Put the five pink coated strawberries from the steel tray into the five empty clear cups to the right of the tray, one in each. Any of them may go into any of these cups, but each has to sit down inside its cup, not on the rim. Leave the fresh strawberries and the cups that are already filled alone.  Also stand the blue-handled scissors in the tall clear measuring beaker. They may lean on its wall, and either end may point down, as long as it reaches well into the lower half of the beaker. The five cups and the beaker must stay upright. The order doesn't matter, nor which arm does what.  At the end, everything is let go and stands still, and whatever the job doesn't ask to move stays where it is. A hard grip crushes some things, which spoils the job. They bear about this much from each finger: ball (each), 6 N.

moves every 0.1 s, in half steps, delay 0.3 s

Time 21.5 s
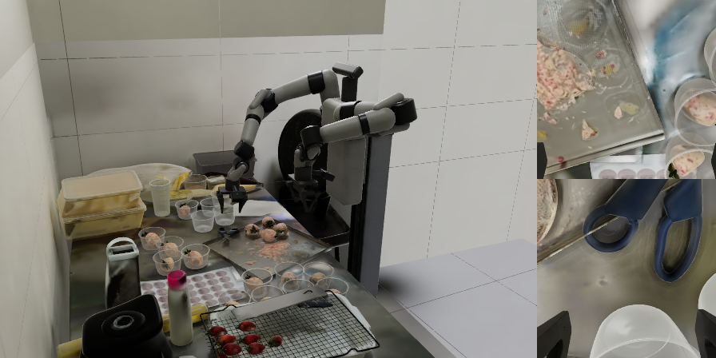C520 R466698693492600501404492472067e498598752 L526661623500600499534499406089e599579616

R516498491
R490496503
R496496499
R499496497
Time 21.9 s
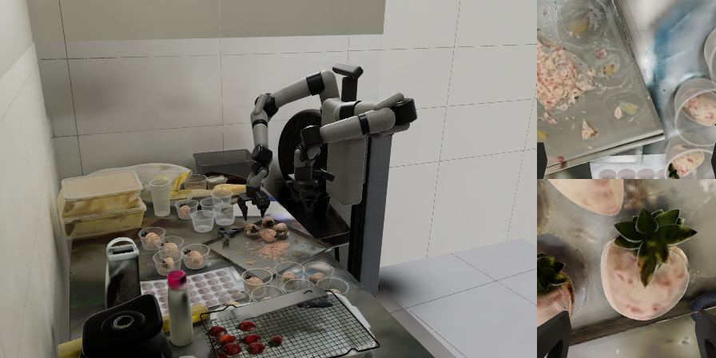C520 R484700684500600500408500461067e498600749 L526661623500600499534499406089e599579616

R499496497
R499498497
R499498496
hold
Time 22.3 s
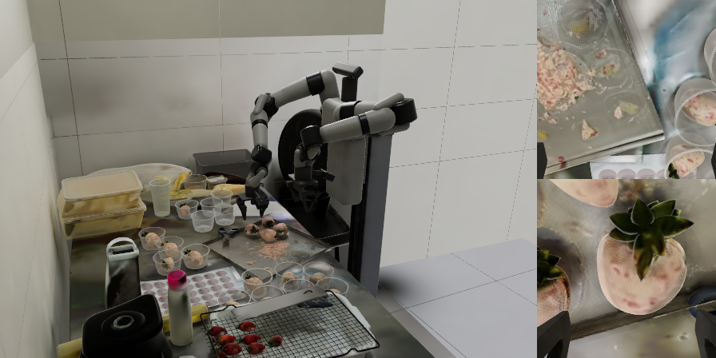C520 R484700684500600501408501461067e498600749 L526661623500600499534499406089e599579616

R498510493
R498522493
R501530490
R512530485
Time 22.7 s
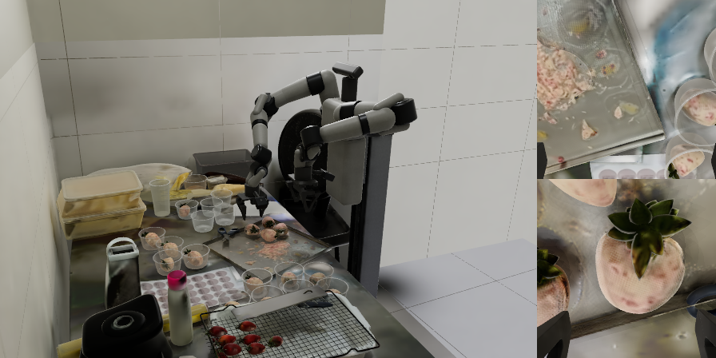C520 R482700685499600501407500462067e498601749 L526661623500600499534499406089e599579616

R508528488
R506530494
R508530496
R508530494
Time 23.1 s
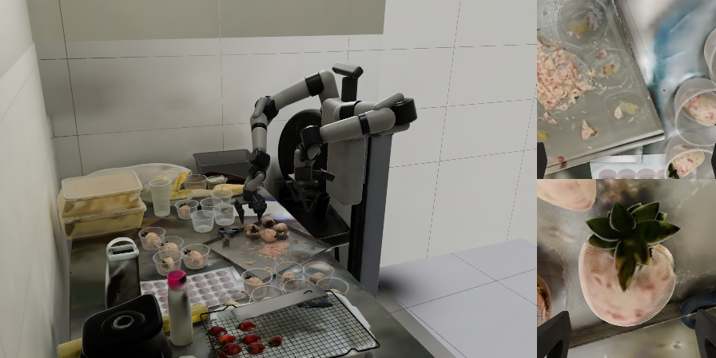C520 R481705683500600501407500463067e498604747 L526661623500600499534499406089e599579616

R506530494
R506526496497498501494
R508520496497498501494
R506512496500498500489
